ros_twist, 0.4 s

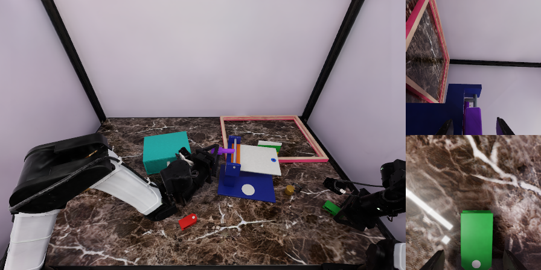R 178 -441 20, 25 22 -94, 64 -77 -1, 58. L 319 -39 159, 82 -57 5, 1 10 99, 42. Camera -89 1 581, 76 1 -65, 0 -100 -1

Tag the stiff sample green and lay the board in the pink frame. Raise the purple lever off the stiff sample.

right_twist: {linear: {x: 0.000, y: -0.002, z: 0.000}, angular: {x: 0.00, y: 0.00, z: 0.00}}
right_gripper: {position: 0.058}
left_twist: {linear: {x: 0.000, y: 0.000, z: 0.000}, angular: {x: 0.00, y: 0.00, z: 0.00}}
left_gripper: {position: 0.042}
